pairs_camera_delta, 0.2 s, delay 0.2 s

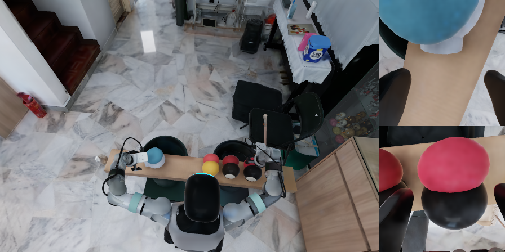R 342 197 1024, 3 38 93, 99 11 -8, 75. L -268 192 1059, 26 24 94, 16 95 -28, 69. Camera 1869, 1 -57 -82

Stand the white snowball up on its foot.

R: position x=+0 y=+0 z=+0 grip=+1 | L: position x=-4 y=+9 z=+2 rotation rx=+4.8 ry=+2.1 rz=-1.3 grip=-1
